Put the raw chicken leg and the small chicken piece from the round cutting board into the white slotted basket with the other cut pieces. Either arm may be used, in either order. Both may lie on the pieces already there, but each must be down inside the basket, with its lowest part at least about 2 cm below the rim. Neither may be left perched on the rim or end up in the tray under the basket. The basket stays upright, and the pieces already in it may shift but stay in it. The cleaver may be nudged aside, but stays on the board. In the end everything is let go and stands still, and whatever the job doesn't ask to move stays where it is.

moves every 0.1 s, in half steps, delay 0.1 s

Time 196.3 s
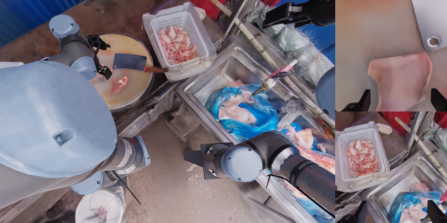C575 R575584332497587549600500506087 L418677341496600502593505463088

L500504500500500500460
hold
L500502500500500500460
L500502500500500500460
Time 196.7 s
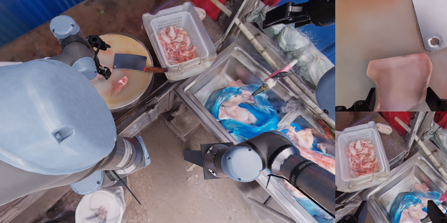C575 R575584332497587549600500506087 L418677341496600502593505463074

L500502500500500500460
hold
L503476500
L503450500
L517406506
L526368514
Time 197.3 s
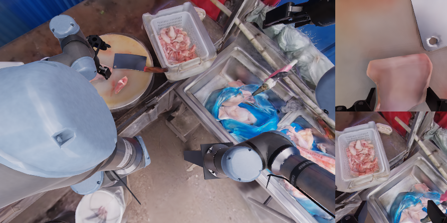C575 R575584332497587549600500506087 L419675341496600501593504463074

L548346525
L567336532
L557372528
L560388528
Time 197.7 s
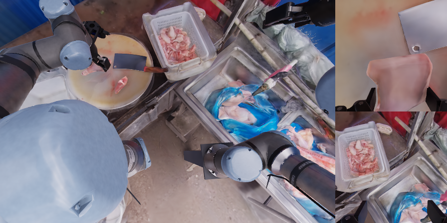C575 R575584332497587549600500506087 L425657344496600501593504463074

L558402526
L545428519
L531450514
L520468508
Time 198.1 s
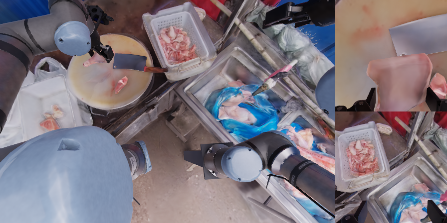C575 R575584332497587549600500506087 L431647347496600501593504463074

L510482504
L506488503
L501492501
L499496501
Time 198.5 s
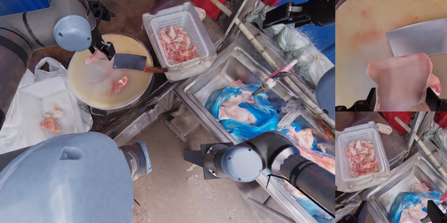C575 R575584332497587549600500506087 L432645348496600502593505463074

hold
hold
hold
hold
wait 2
